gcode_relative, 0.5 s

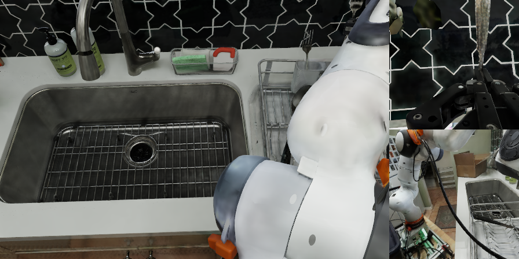R 281 -790 252, 66 -58 -48, 69 72 8, 5. Camera 138 -32 778, 37 -38 -85, -74 -67 -2

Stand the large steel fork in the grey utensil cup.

G91 G1 X-7.4 Y10.9 Z-35.9 A0.2 B0.0 C0.0 S0.0
